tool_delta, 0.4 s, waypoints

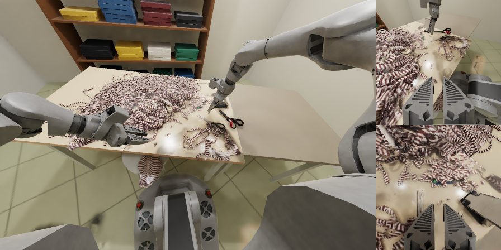R 210 543 598, -16 98 13, 64 0 77, 30. L -157 467 291, 54 77 35, 54 0 -84, 29. Base. Head -10 51. Camera 592, 7 77 63, 100 -9 0

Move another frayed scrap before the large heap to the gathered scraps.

R573398510503486460502 L500500500500500500501 E500499
